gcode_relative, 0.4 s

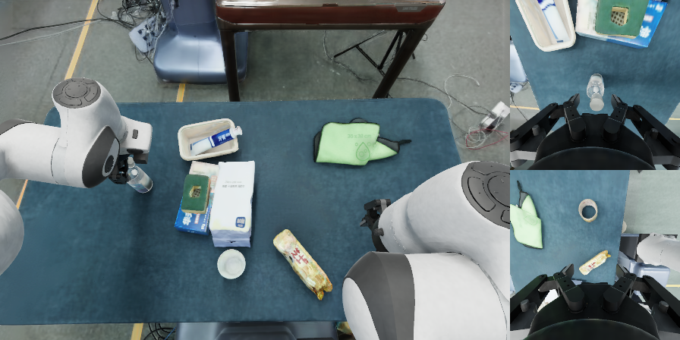R 323 -250 310, -1 0 -100, -100 -2 1, 85. L 570 304 179, 4 17 -98, -100 1 -4, 66. Camera 257 -36 876, 38 0 -92, -2 -100 -1

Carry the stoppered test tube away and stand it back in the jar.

T2 G91 G1 X-3.5 Y-14.1 Z54.6 A0.0 B0.1 C0.0 S85.0
